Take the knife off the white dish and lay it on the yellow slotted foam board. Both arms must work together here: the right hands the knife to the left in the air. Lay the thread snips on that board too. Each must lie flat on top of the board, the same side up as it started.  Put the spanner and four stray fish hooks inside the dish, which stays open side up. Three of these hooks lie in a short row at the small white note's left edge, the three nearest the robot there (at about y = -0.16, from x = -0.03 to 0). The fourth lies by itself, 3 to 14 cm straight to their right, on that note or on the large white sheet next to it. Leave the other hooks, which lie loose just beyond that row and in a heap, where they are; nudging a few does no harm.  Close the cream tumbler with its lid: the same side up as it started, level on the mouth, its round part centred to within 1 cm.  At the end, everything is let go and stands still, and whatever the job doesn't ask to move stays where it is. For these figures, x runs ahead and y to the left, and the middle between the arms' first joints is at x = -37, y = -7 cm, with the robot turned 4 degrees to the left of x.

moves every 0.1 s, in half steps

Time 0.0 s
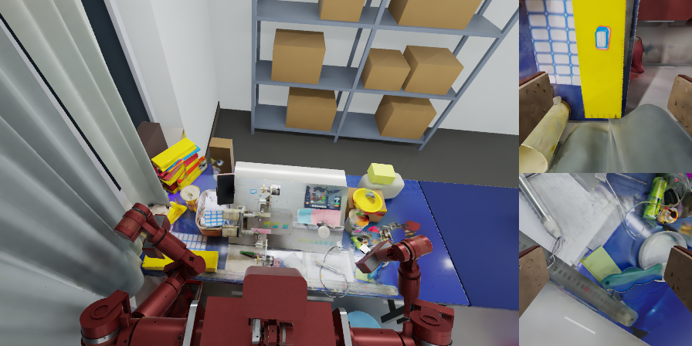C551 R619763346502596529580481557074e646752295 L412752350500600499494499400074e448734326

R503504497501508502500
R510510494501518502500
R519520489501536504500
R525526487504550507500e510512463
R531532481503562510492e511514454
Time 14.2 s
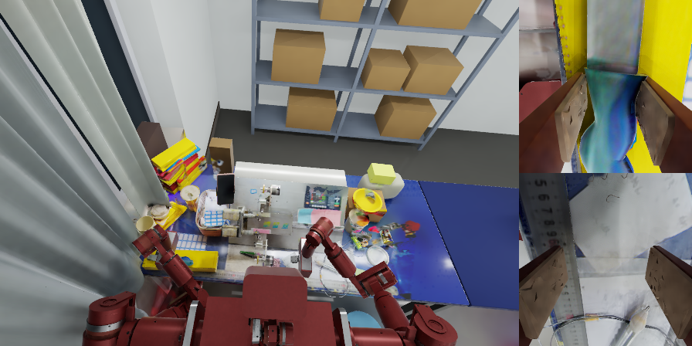C551 R555788345500600500510500599049e608752314 L410786350489599502509499600031e453751301

L500506500500500500516
L501500502500500500510
hold
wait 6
L499488498
L500474500
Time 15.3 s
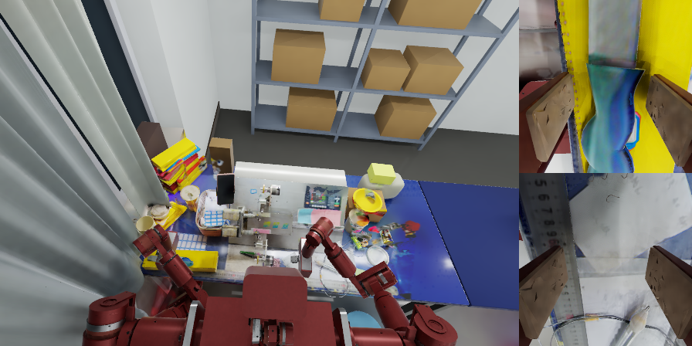C551 R555788345500600500510500599049e608752314 L410785350489599501509500600045e453752301

L517454502502500499500e474506516
L534438503504500499500e473506520
L564458504507502496500
L590482505508502494500
L610492504509502492505e540498461
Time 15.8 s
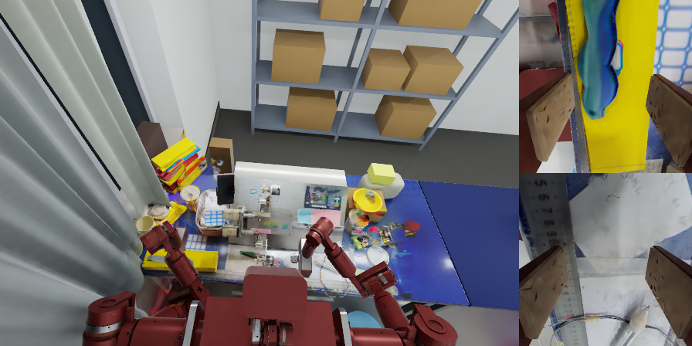C551 R555788345500600500510500599049e608752314 L426775352493600507509494599046e455751301

L619494505509502492505e535502455
L619496502509504492505
L622494502509504492500
L609494503509504492500e498514478
L595496504508504494500e493514488
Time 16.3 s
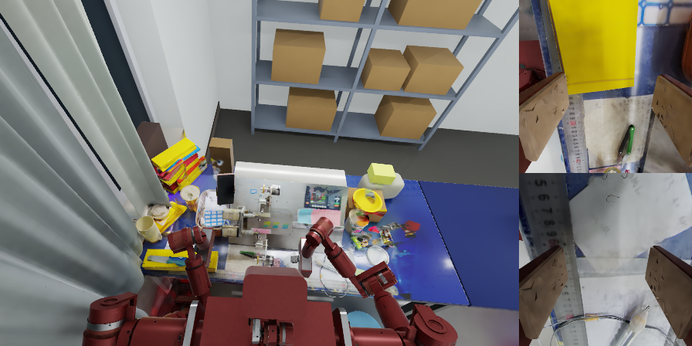C551 R555788345500600500510500599049e608752314 L456773353500599516509484598053e460752292

L565498503505504496500
L540498501
L518500500e490506503
L506500501e485508504
hold
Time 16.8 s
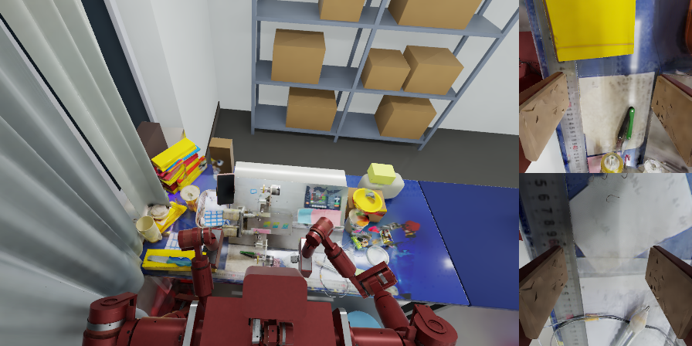C551 R555788345500600500510500599049e608752314 L463773353501598517510483598053e459753292

hold
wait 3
L505504503503490497500
L511508507505480493500
L520518512504460486507e500506484
L529524520505444481507e493510482
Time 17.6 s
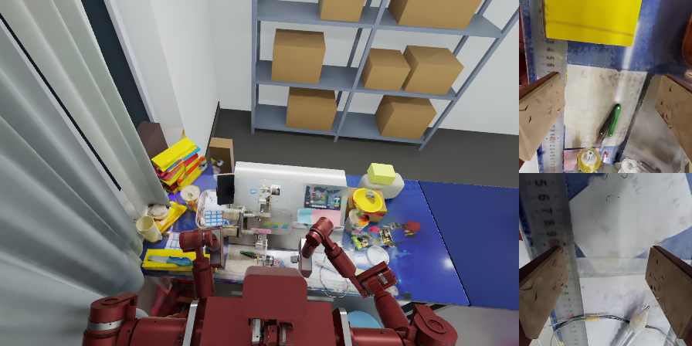C551 R555788345500600500510500599049e608752314 L467775355505598521485480597059e460754289

L535530523508436478505
L539532525508428475500
L541532523508428475505e493512472
L539532525506428476500e488514476
L538534523506428476505
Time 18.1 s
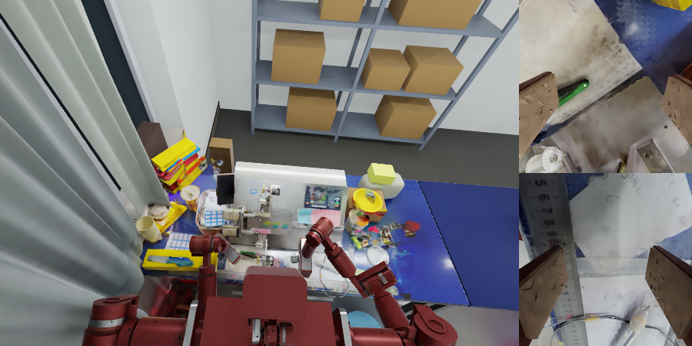C551 R555788345500600500510500599049e608752314 L477783363508594533423485562068e459756282

L538532523508430475500
L536530522508434478500e493508485
L534528521507438481500e489508496
L521520516504458486500
L513512510502476493500
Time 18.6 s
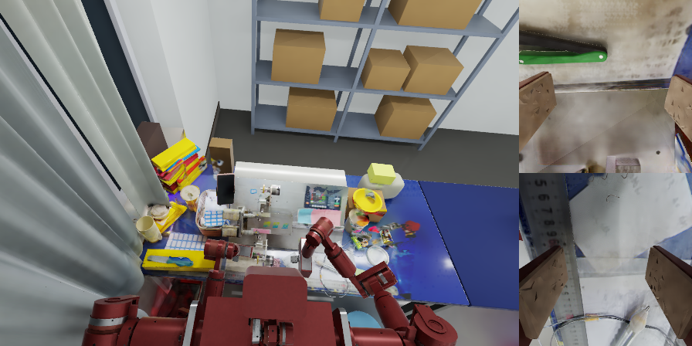C551 R555788345500600500510500599049e608752314 L485790368505590542401499515070e459757278

L507506505500488497500e491504508
Le485508510
hold
hold
hold
L499506506509500498500
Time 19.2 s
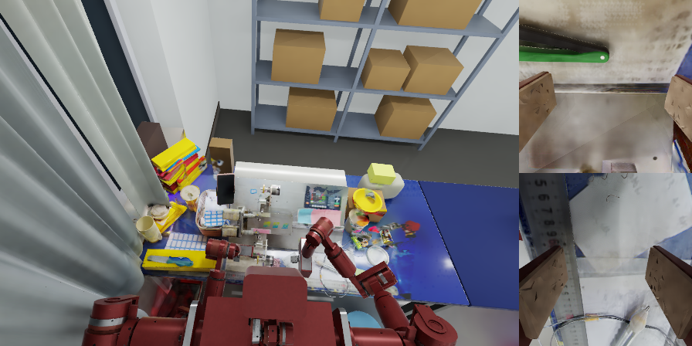C551 R555788345500600500510500599049e608752314 L485790369504590544401500511070e457758278

L500514513519500497500
L500524516522500498500e444534479
L501530517524500498500e429538487
L498526510516500500500
L497520497
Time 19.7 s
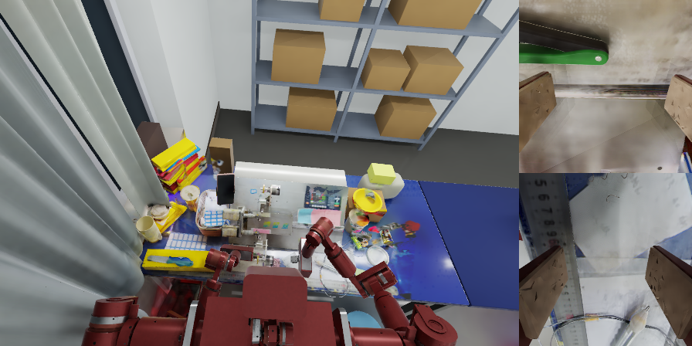C551 R555788345500600500510500599049e608752314 L486796372506581558401500510070e447764274

L497508484496500501500e474510509
L497504471493500501500e471510512
L495500473484502503500
L497502471474502503500
L498500473471500503500
